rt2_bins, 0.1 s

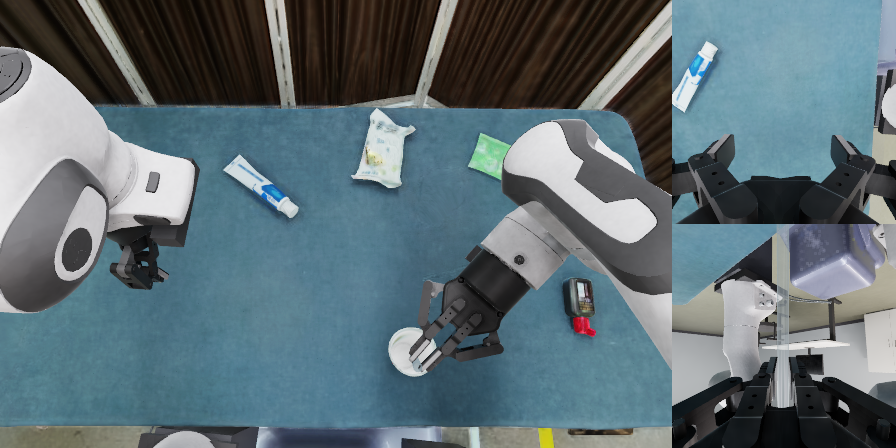R 220 -112 279, -72 58 -39, -63 -78 0, 11. L 327 246 317, 0 -3 -100, -100 -3 0, 85. Camera 165 8 872, 36 2 -93, 10 -100 1

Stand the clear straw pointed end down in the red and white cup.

0 129 127 124 128 128 128 222 128 128 128 128 128 128 0
